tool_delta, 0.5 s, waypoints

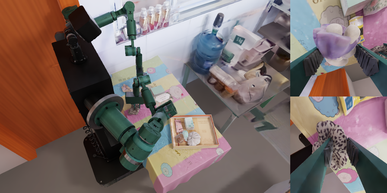R -57 1169 745, 0 100 4, 100 0 0, 26. L -42 1100 925, -1 100 -3, 8 -3 -100, 59. Camera 1230, 0 81 58, 100 0 0

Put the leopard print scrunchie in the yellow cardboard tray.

R488574415500501500474 L498503502499500500460
